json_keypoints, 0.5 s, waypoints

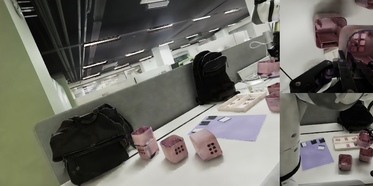R 426 -424 221, 24 16 -96, 27 94 22, 4. Camera -83 600 399, 95 -30 -7, -31 -88 -36
{"arm": {"points": [396.5, -443.3, 335.8, 422.5, -435.6, 218.3, 429.0, -413.1, 223.7]}}

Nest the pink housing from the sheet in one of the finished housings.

{"arm": {"points": [401.7, -479.7, 303.3, 429.2, -468.0, 186.7, 433.7, -449.1, 191.4]}}
